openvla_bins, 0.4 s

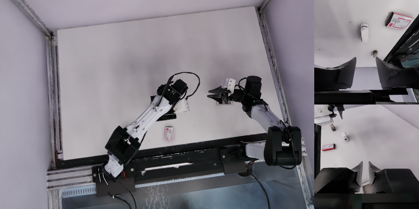R 254 -51 1099, -93 -20 31, 27 -94 21, 17. L -11 30 1066, -10 23 97, 14 97 -21, 60. Camera 1163, 0 -20 -98

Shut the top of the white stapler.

done
